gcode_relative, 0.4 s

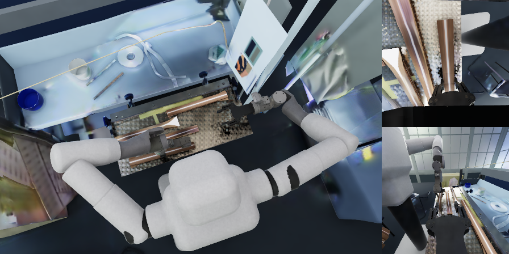R 305 -177 166, -1 100 0, 100 1 1, 50. L 258 114 13, 0 0 -100, -100 1 0, 32. Camera 48 52 1229, 23 -8 -97, -30 -95 1

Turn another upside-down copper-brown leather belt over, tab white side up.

T1 G91 G1 X0.0 Y0.0 Z0.0 A0.0 B0.0 C0.0 S50.4
T2 G91 G1 X0.2 Y1.8 Z23.9 A-2.5 B-0.2 C0.3 S0.0
